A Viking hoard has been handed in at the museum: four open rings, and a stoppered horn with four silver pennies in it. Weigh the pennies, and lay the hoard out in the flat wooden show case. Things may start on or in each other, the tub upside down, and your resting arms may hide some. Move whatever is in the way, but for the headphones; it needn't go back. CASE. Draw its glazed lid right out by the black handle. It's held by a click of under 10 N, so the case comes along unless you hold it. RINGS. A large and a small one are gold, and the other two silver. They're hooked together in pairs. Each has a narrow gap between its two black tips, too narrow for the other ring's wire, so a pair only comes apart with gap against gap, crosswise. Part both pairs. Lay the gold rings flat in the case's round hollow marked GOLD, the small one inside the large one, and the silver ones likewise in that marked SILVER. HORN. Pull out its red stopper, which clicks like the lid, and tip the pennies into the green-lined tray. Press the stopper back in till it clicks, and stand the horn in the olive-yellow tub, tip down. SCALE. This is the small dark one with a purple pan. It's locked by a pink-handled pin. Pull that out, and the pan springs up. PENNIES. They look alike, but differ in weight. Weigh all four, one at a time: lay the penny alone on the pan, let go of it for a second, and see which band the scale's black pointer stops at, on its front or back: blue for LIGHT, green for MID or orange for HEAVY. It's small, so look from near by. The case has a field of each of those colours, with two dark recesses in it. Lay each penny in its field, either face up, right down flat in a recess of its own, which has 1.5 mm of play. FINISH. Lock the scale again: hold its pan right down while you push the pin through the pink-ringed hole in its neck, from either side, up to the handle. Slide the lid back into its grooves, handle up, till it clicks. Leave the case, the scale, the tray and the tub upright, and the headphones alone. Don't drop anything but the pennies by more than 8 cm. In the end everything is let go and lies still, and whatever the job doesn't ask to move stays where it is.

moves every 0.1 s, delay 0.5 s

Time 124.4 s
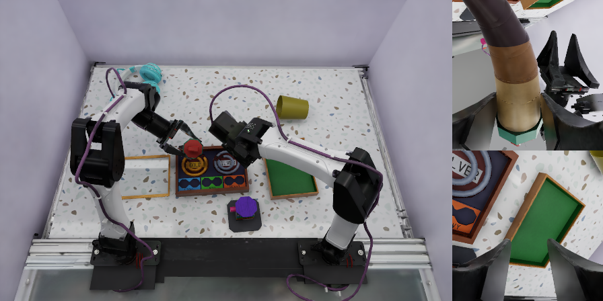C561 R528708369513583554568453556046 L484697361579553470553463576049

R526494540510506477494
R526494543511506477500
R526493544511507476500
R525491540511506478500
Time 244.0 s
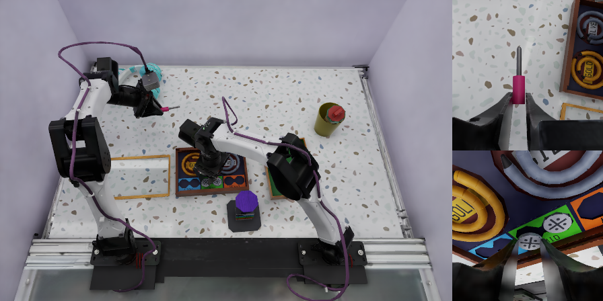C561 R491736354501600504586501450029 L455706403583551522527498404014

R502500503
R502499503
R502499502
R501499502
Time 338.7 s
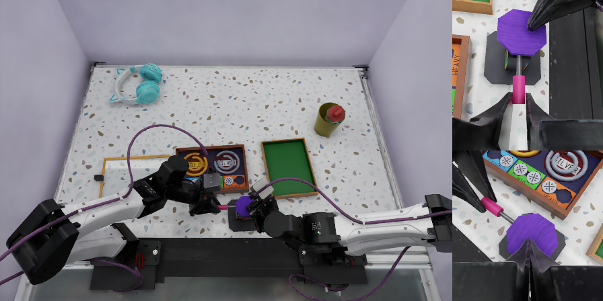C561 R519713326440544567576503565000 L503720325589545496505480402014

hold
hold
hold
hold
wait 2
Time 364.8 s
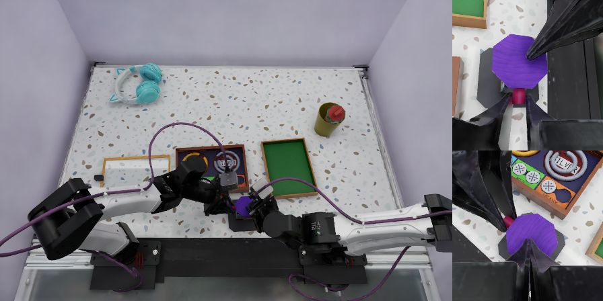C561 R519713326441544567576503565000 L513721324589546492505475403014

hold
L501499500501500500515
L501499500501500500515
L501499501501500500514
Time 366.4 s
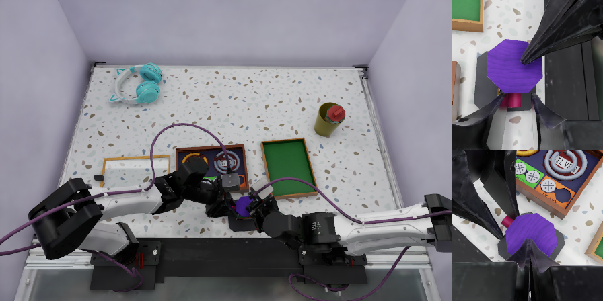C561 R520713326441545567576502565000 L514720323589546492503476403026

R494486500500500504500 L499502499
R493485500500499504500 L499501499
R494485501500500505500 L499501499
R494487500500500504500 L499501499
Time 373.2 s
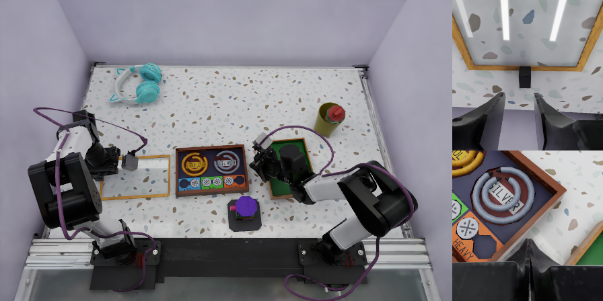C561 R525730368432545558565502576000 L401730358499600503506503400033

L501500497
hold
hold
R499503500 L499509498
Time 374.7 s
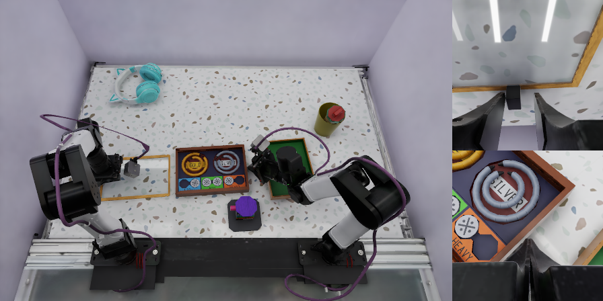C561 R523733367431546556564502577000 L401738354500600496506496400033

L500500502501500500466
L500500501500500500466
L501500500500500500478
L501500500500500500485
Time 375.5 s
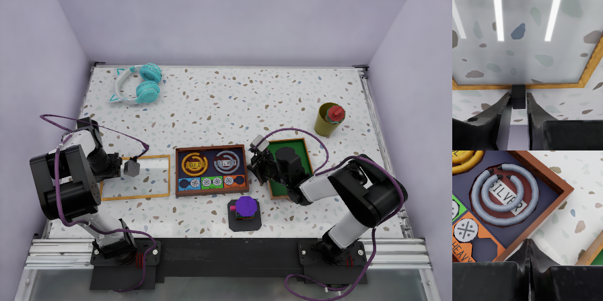C561 R523733368432545558565502576000 L400739355499600499506499400016

L501486500
L500484501
L501482502
L502480504
L502478507
L502477508
L502478509
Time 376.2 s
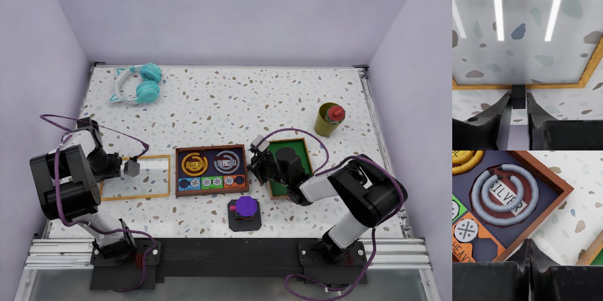C561 R523733368432544558566502575000 L400739355499600499507499400016

L502481508
L501483507
L500485506
L500485507
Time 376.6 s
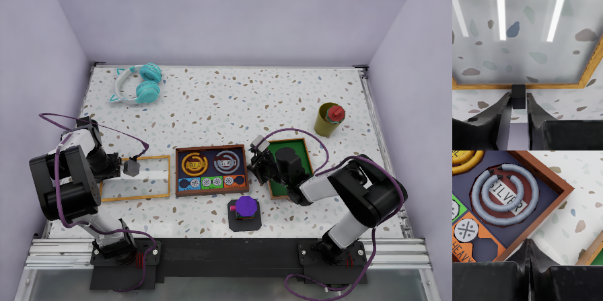C561 R523733368432544558566502575000 L401737354499600497508497400016

L500485508503501501490
L500485508503501501490
L500487507503501501490
L500492503
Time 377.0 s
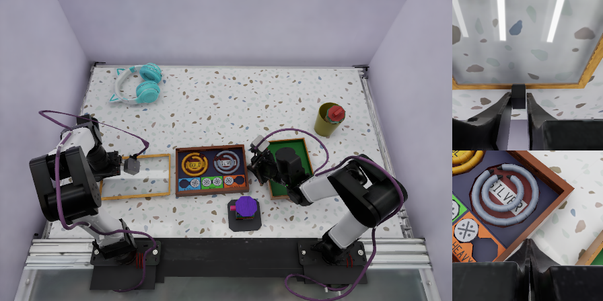C561 R523733368432544558566502575000 L401735355499600497508497400016

L501498499
L501501499
hold
hold
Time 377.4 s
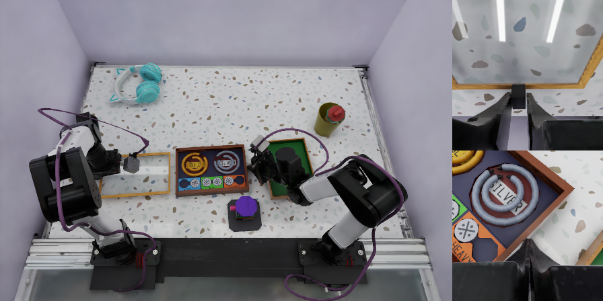C561 R523733368432544558566502575000 L401733356499600498508498400016

hold
L504501502
L509501502
L514502502
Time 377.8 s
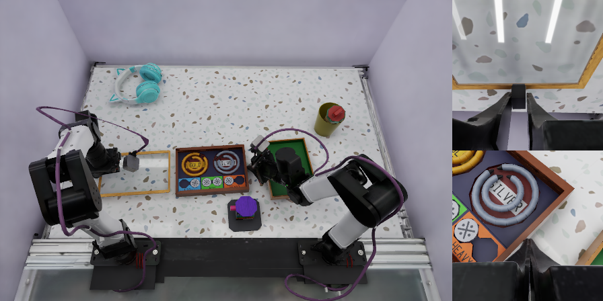C561 R523733368432544558566502575000 L401731356499600499507499400016

L515502501
L512502499
L509503498
L505503497499498501490
L503503497499498502490
L502503496499499503490
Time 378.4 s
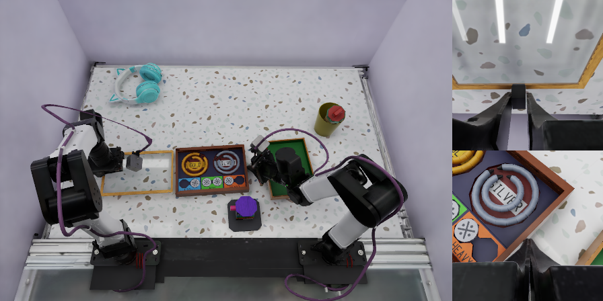C561 R523733368432544558566502575000 L404731357499600499506499400016

L501503496499499503490
L500504496
L499504496
L499504496
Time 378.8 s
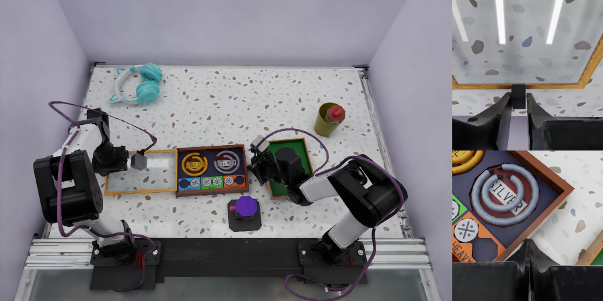C561 R523733368432544558566502575000 L407731358498600499506499400016

L500504495
L504504496
L508504497
L511503499
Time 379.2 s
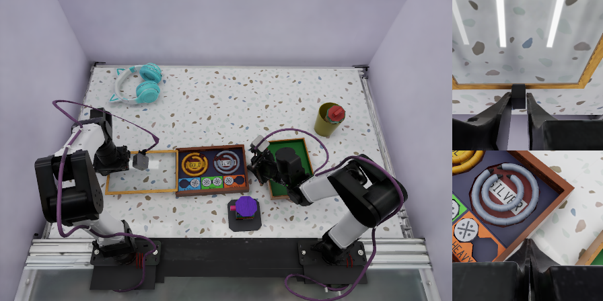C561 R523733368432545558566502575000 L408731358496600498506499400016

L513503500
L513502500
L513502500500500499490
L515502500
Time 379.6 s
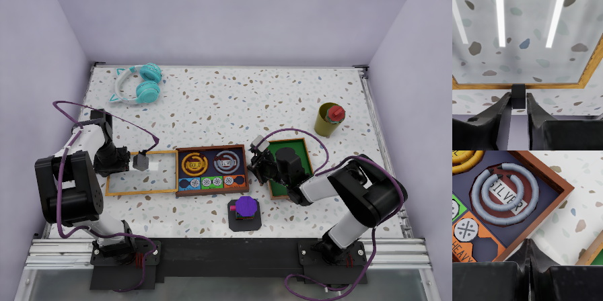C561 R523733368432545558566502575000 L408732357496600498508498400016

L519503499
L521503500500500497490
L520504499500500496490
L517503499500500496490
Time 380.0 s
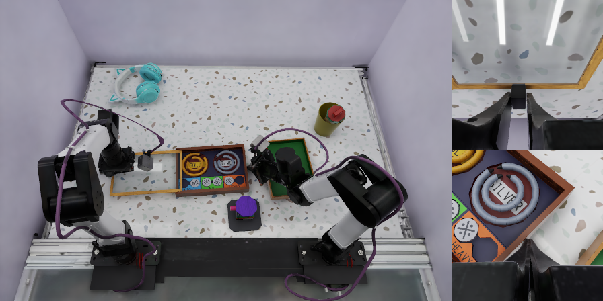C561 R523733368432545558566502575000 L411732357495600498507498400016

L513503499500500496490
L513503499500500496490
L514503499500500496490
L516503500500500496490
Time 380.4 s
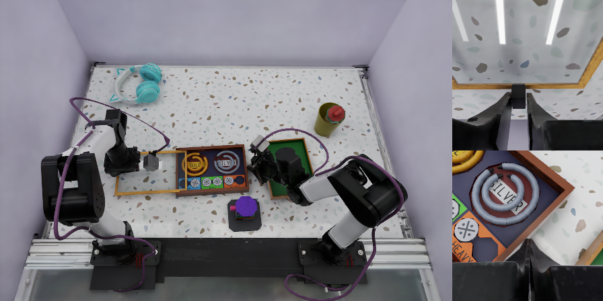C561 R523733368432545558566502575000 L415732358494600498507499400016

L517503500500500496490
L513502500499500496490
L509502500499500496490
L507502500499500496490
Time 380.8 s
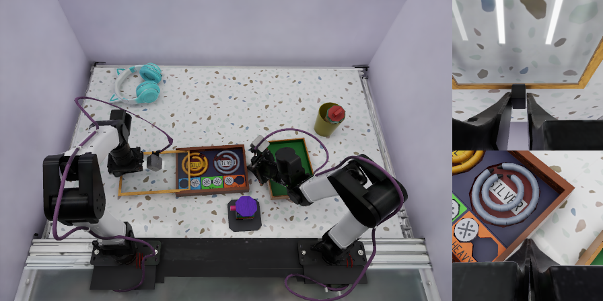C561 R523733368432545558566502575000 L418732358495600498507499400016

L507502501500500496490
L507502501500500496490
L507502500500500496490
L507502500499500496490
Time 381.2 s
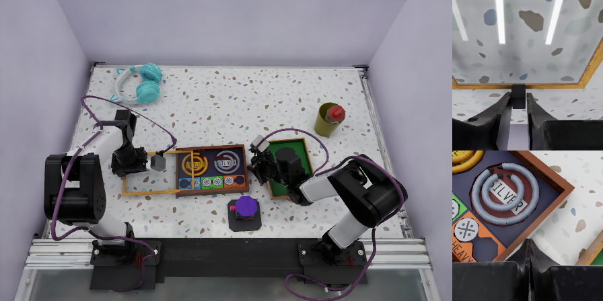C561 R523733368432545558566502575000 L420733358495600499507499400016

L506502500499500497490
L506502500500500497490
L505502501
L504502501
L503501500
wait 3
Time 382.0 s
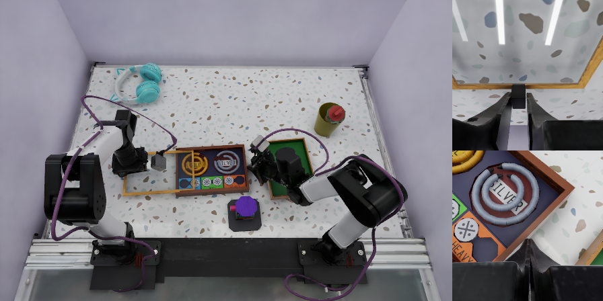C561 R523733368432545558566502575000 L421733358496600499508499400016

hold
hold
L513500501
L527500502
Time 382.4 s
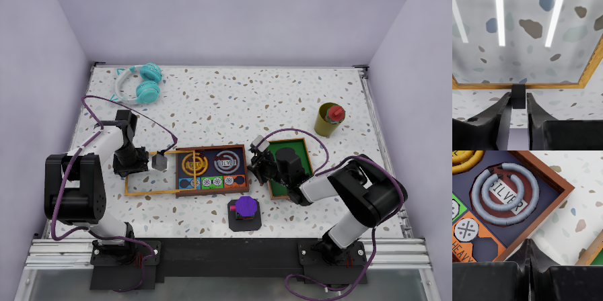C561 R523733368432545558566502575000 L422733358498600499508499400016

L540500503
L542499504
L527498503
L528497504500499501490
L532497504
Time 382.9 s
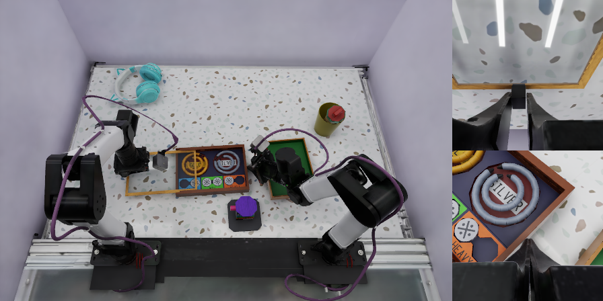C561 R523733368432545558566502575000 L425733358499600499507499400016

L527497504
L531497505
L533498505
L529498505
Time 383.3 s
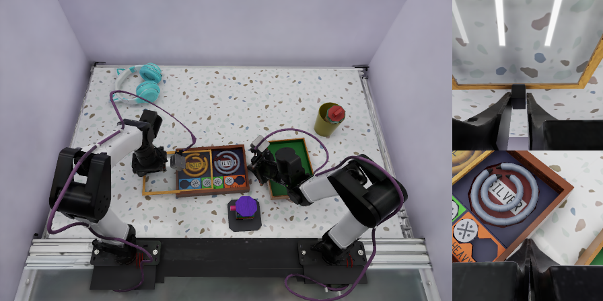C561 R523733368432545558566502575000 L437734359499600499507499400016

L528498504
L525498504
L525498504
L522498505
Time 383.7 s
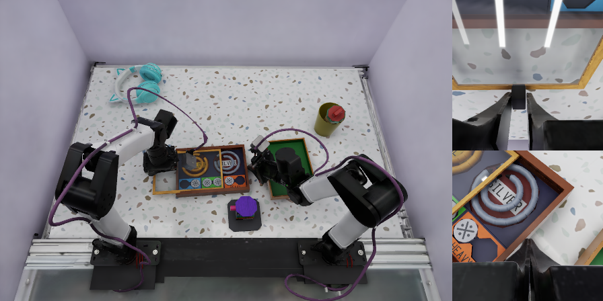C561 R523733368432545558566502575000 L446734360499600499507499400016

L517498504
L511498504
L510498503
L509498504
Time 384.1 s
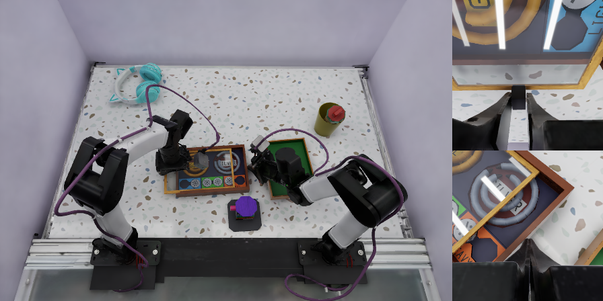C561 R523733368432545558566502575000 L455734360499600499507499400016

L511498504
L511498504
L511498504
L514499504501500499490
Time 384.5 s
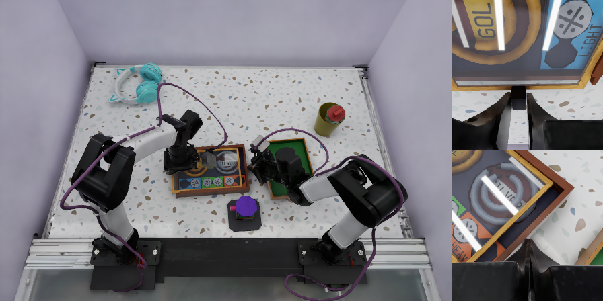C561 R523733368432545558566502575000 L460734360499600499508499400016

L514499504
L513499504
L513499505
L513499505502501497490
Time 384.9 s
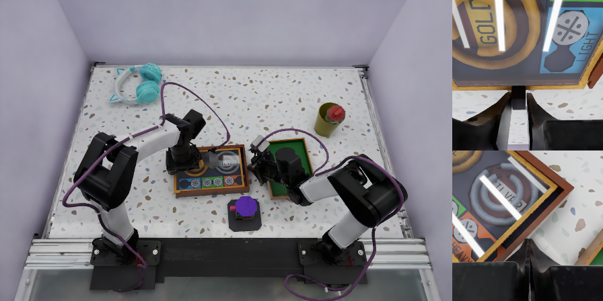C561 R523733368432545558566502575000 L462733360498600498508498400016

L513499505502501497490
L513499505502501497490
L512499505502501497490
L512499505502501497490
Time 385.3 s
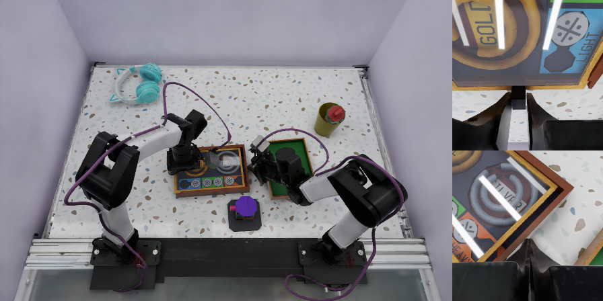C561 R523733368432545558566502575000 L462733360497600498508498400016

L511499505502501497490
L509499505502501497490
L506499505501501497490
L504499505
L504499505
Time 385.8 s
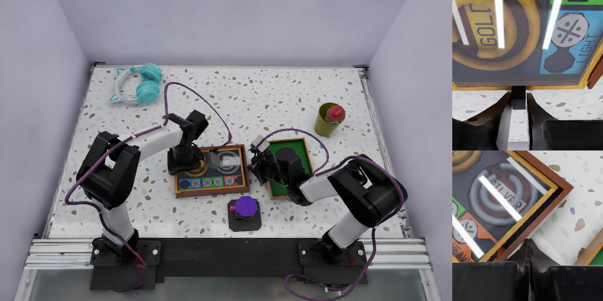C561 R523733368432545558566502575000 L463733360496600498509498400016

L504499505501501497490
L504499505501501497490
L504499505501501497490
L504499504
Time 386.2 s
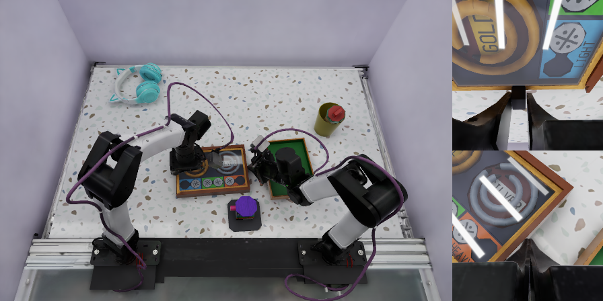C561 R523733368432545558566502575000 L464733360496600498508498400016

L504499504
L504499504
L504499504
L504499504
L504499504
L504499503
L504499503
L504499502
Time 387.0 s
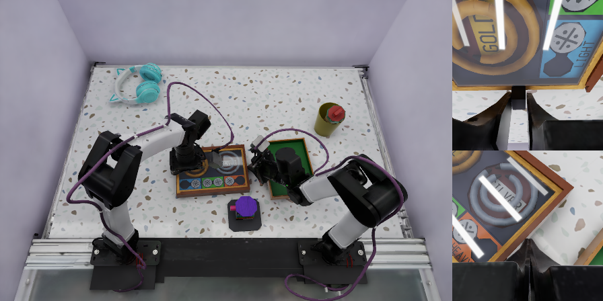C561 R523733368432545558566502575000 L464733360497600498508498400016

L504499502
L503499502
L503499502
L503499502
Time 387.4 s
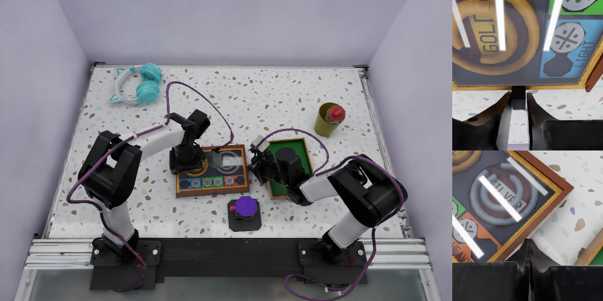C561 R523734368432545558566502575000 L464733361497600498507498400016

L503499502
L503499502
L503499502
R503499501 L502499502
R506499502 L501499501501499499490
R509499502 L499500501500499500490
R510499502500501500500 L497500500
R508499500 L496500499
R506499499 L495500498
R506498500 L493500497
R506499500 L493500497499499502521
R506498500 L493500497499499503521
R505499500 L493500497499499503519
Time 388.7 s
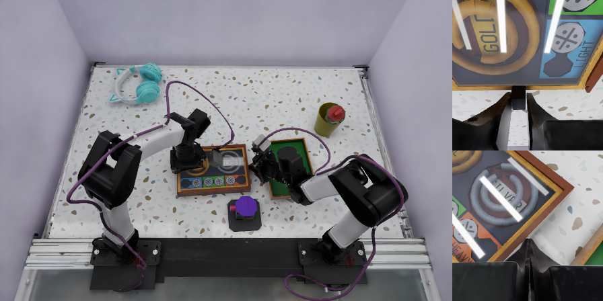C561 R524734368432545558566503575000 L465733361499600498507498400016

R504500500 L480500493498498510500
R504501501 L473501489497498513500
R504502501 L474501489497498513500
R504502501 L475501490498498513500
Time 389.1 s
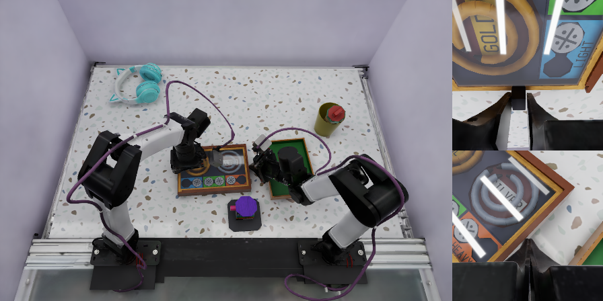C561 R524733368432545558566503575000 L468733362503600499506499400025

R504503501 L478501492498499512500
R504504501 L482502494499499509500
R503504501 L487502495500499507500
R503504501 L492502497500499504500
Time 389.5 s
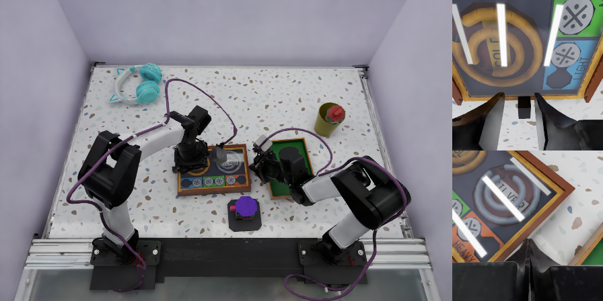C561 R524732368431544557565503576000 L471733363509600499506499400034

R503504501 L497500500
R503503501 L501499502
R503503501 L502500502
R502503500 L503500502
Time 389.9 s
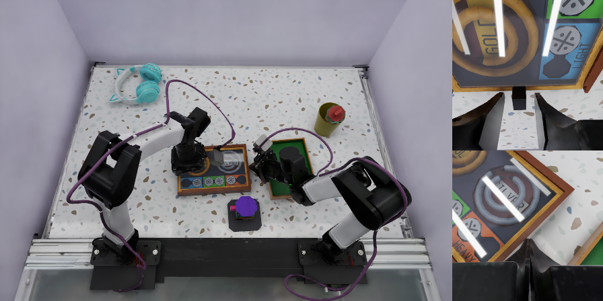C561 R525732368431544558565503576000 L466733361501600498506498400034

R501502500 L502500502
L503500502
L503500502
L503500501
